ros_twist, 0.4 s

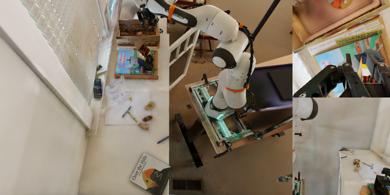R 392 -487 250, 13 -8 -99, -72 68 -15, 31. Camera 657 392 1080, -13 -44 -89, -96 29 0

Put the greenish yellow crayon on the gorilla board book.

twist: {linear: {x: 0.037, y: 0.136, z: 0.035}, angular: {x: 0.08, y: 0.00, z: -0.57}}
gripper: {position: 0.036}
